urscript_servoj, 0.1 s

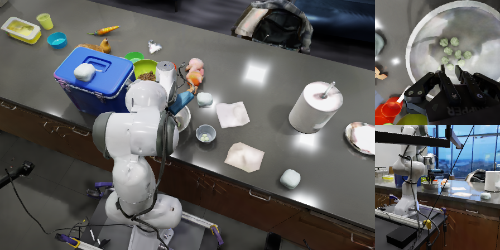R joints 11 6 1 -132 2 138 -56, 508 115 66, -1 2 -100, -92 40 2, 32. Camera -138 -203 1141, 49 16 -86, 32 -95 0
servoj([0.1961, 0.1111, 0.0199, -2.3051, 0.0314, 2.4136, -0.9768])
rq_move(162)

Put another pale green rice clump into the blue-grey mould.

servoj([0.2007, 0.1142, 0.0162, -2.3020, -0.0015, 2.4167, -0.9608])
